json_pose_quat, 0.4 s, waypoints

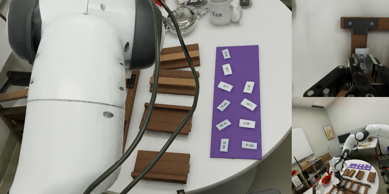R 721 -9 45, -1 0 -100, -96 30 1, 20. Camera -84 -175 853, 61 10 -79, -15 -96 -23
{"arm": {"position": [0.721, -0.009, 0.045], "rotation": [0.003, 0.593, -0.805, -0.002], "gripper": 0.020}}

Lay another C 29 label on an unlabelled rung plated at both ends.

{"arm": {"position": [0.724, -0.010, 0.043], "rotation": [0.000, 0.590, -0.807, -0.002], "gripper": 0.033}}
